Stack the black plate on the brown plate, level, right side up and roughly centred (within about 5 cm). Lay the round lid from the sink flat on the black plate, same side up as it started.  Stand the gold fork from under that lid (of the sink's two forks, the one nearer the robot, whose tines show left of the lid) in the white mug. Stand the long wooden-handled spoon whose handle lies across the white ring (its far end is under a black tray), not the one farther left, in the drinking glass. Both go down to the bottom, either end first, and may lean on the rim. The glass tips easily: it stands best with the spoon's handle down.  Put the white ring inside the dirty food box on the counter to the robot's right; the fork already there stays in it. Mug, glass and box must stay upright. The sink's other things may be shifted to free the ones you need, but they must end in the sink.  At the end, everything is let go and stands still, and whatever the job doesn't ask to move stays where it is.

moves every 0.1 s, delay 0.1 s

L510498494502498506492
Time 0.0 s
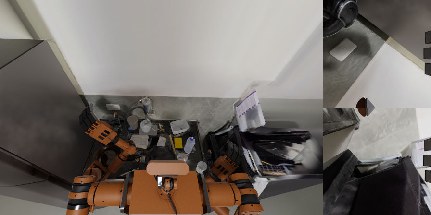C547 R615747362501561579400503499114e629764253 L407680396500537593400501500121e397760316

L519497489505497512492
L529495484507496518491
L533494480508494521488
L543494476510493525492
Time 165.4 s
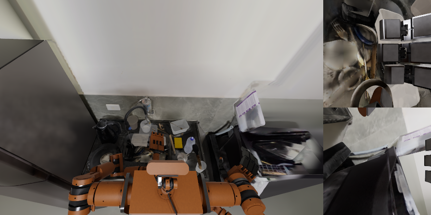C547 R628735342501561579400502499114e637747230 L496777386478596485430495572010e421753326

L527466536508515502500
L532471539508514502500
L535475540509512501500
L536476541509512500500
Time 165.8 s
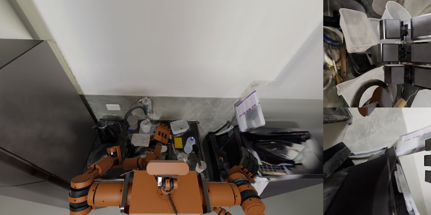C547 R628735342501561579400502499114e637747230 L509763404473596504449482584010e419743338

L536476539509512500500
L535480540508511501500
L535484539508511501500
L533490537507510501500
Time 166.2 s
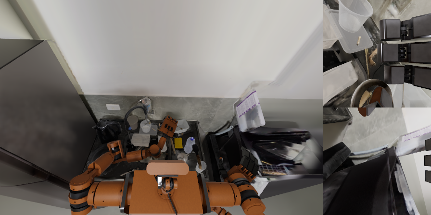C547 R628735342501561579400502499114e637747230 L523756418474595518462474589010e423736343

L532495535506509502500
L529499532505508502500
L525501527505508502500
L519502522504506502500
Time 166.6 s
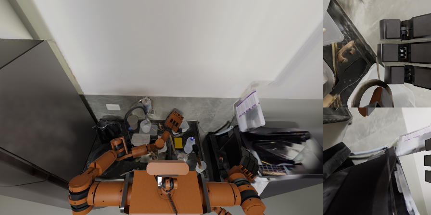C547 R628735342501561579400502499114e637747230 L537755434477593529476465591010e431729346

L515501517503504502500
L508500509
L502498502
hold
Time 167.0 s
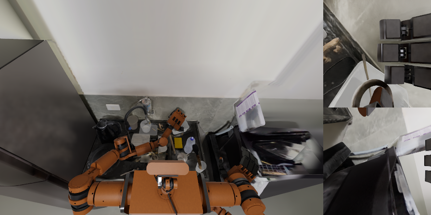C547 R628735342501561579400502499114e637747230 L541755438476592532480463591010e437726345

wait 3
L500504501
L501507501
L501510501
L501511501
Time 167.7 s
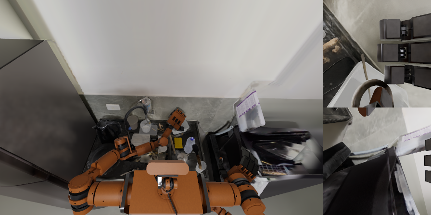C547 R628735342501561579400502499114e637747230 L541756439477592532479463591010e438726345

L500513501
L500513501
L500512501
L501511501
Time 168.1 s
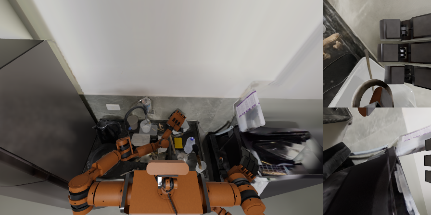C547 R628735342501561579400502499114e637747230 L541761440477592532480463591010e440726343

L501509500e506505493
L500506500e504506494
L499505500
L500504500
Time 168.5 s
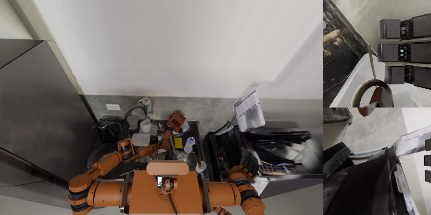C547 R628735342501561579400502499114e637747230 L541765440476591533480462590010e443727341

L500502500
hold
hold
hold
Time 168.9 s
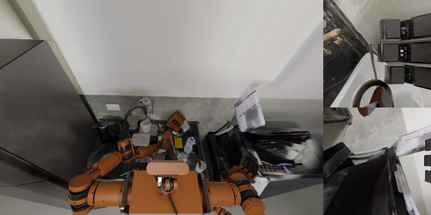C547 R628735342501561579400502499114e637747230 L541765440476592532480463590010e443727341

L500501500500500500517
L500501500500500500517
hold
hold
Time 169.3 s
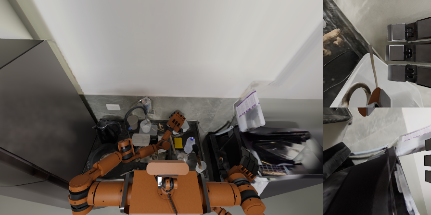C547 R628735342501561579400502499114e637747230 L541765440477592533479462590026e443727341

hold
hold
hold
hold
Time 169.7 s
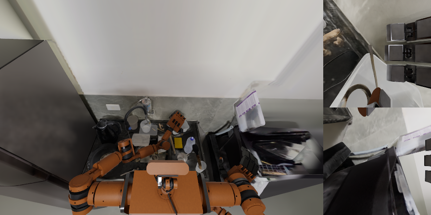C547 R628735342501561579400502499114e637747230 L541765440477592533479462590025e443728341

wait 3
L500497500
L500495499
L500487498
L500480498
L495478491
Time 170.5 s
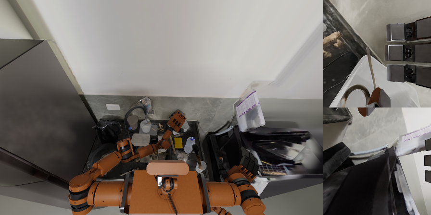C547 R628735342501561579400502499114e637747230 L542762439476591533480462590025e440729342

L489480485
L478486475
L471491467
L467494463
